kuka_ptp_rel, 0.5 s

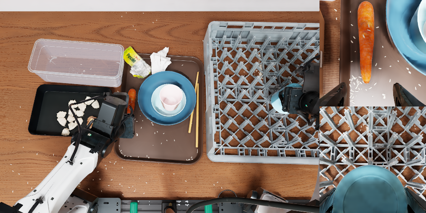R joints -24 75 60 -43 -12 -20, 312 -357 195, 56 -3 -83, -3 -100 2, 63. L joints -24 69 32 -21 -1 -20, 272 139 94, 52 -18 -84, -11 -98 15, 45. Camera 16 29 913, 34 0 -94, 0 -100 0

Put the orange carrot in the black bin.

R: PTP_REL {A1 -0.07, A2 1.36, A3 -9.25, A4 10.83, A5 0.00, A6 -0.04}
R: GRIP(22.9)
L: PTP_REL {A1 0.85, A2 11.62, A3 -1.67, A4 13.49, A5 0.45, A6 0.66}
L: GRIP(45.3)
